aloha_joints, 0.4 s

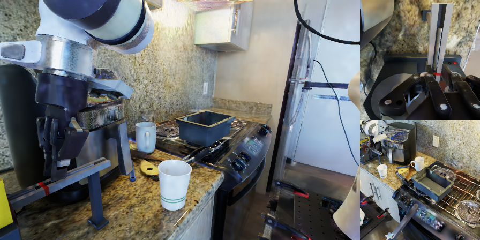R joints 37 25 -2 -101 15 132 -65, 540 423 146, -1 23 -97, -100 0 1, 20. Camera 205 535 319, 53 -81 -25, -83 -55 3
[0.640, 0.432, -0.033, -1.767, 0.264, 2.297, -1.139, 0.23]

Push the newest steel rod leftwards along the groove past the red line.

[0.649, 0.404, -0.057, -1.775, 0.249, 2.266, -1.031, 0.65]
